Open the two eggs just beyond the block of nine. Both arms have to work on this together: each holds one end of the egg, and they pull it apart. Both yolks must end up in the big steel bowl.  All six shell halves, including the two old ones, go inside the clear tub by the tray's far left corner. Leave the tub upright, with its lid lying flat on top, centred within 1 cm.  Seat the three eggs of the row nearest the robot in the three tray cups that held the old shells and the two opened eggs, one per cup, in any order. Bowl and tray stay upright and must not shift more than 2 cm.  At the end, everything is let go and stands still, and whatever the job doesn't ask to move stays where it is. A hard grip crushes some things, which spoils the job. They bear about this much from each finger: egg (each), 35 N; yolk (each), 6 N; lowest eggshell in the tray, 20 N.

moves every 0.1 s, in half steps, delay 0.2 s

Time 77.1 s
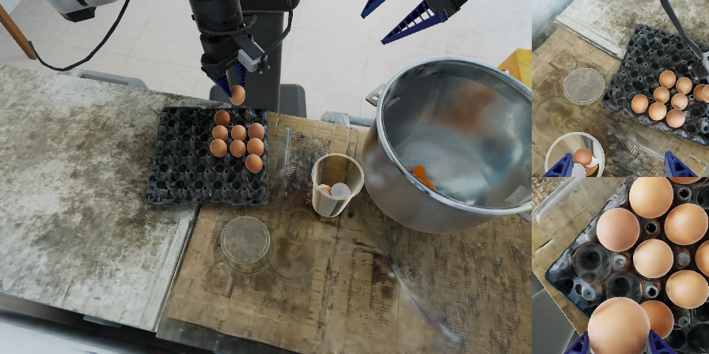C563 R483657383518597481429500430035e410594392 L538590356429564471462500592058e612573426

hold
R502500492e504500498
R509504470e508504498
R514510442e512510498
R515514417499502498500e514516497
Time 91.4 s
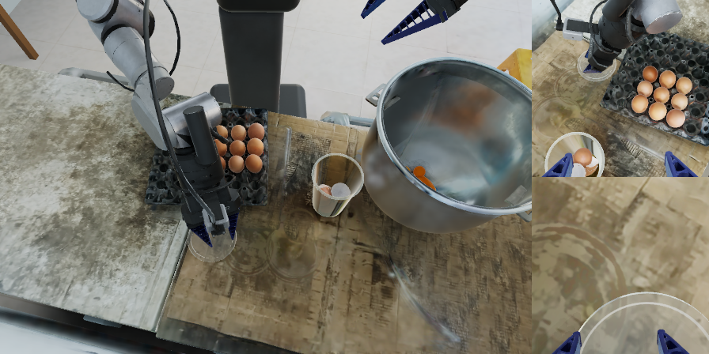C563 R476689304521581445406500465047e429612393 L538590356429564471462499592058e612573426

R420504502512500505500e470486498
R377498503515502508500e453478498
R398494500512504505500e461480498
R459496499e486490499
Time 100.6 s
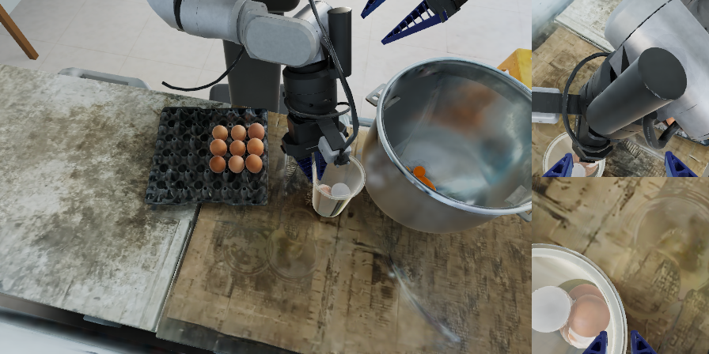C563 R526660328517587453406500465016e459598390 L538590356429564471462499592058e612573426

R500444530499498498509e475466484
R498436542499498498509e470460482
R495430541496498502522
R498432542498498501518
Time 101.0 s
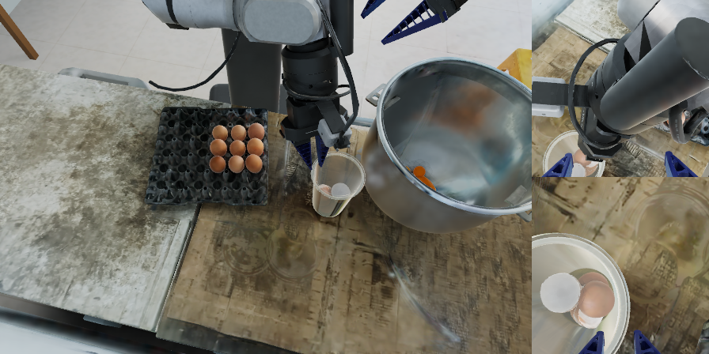C563 R525651333517587454406501466022e456594388 L538590356429564471462499592058e612573426

R500446530499498498517
R501464518499498498509
R500484509e493474495
R502494504e494478497
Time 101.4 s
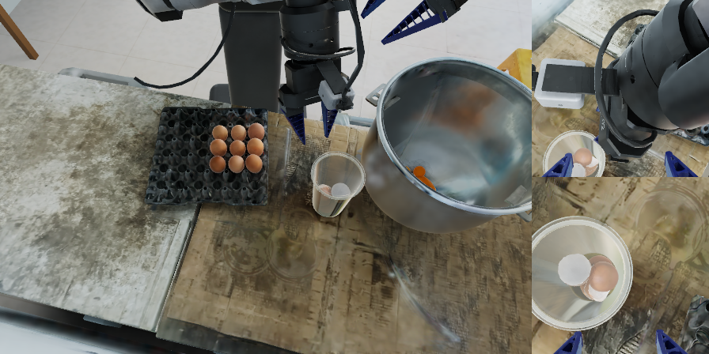C563 R524640340517587453406500465047e453588386 L538590356429564471462499592058e612573426

R499498498
hold
hold
hold
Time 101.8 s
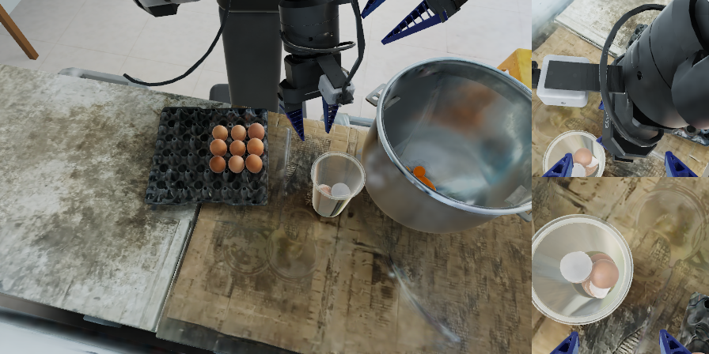C563 R524639341517587453406500465049e452585385 L538590356429564471462499592058e612573426

hold
hold
hold
hold
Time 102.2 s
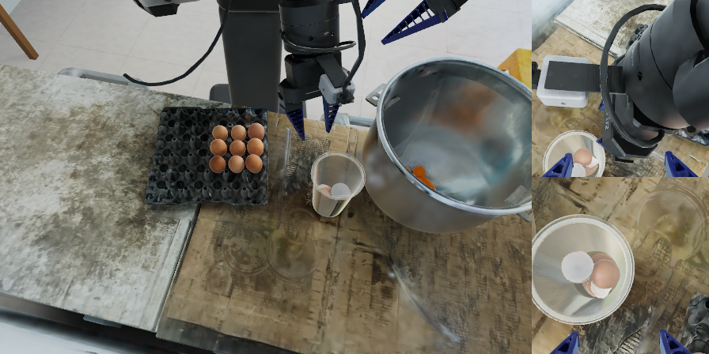C563 R524638341518587453406500465049e452585385 L538590356429564471462499592058e612573426

hold
hold
hold
hold
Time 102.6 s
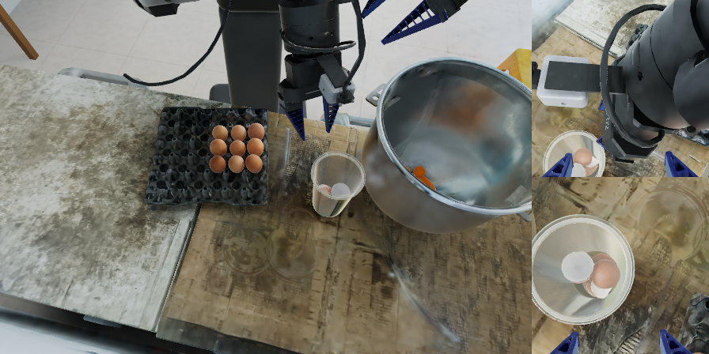C563 R524638341518587453406500465049e452585385 L538590356429564471462499592058e612573426

hold
hold
hold
hold
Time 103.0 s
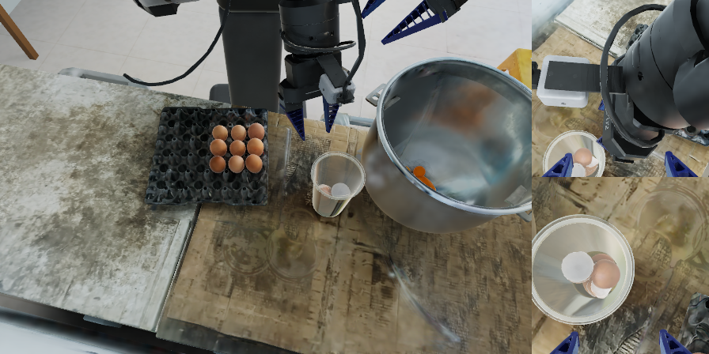C563 R524638341518587453406500465049e452585385 L538590356429564471462499592058e612573426

done
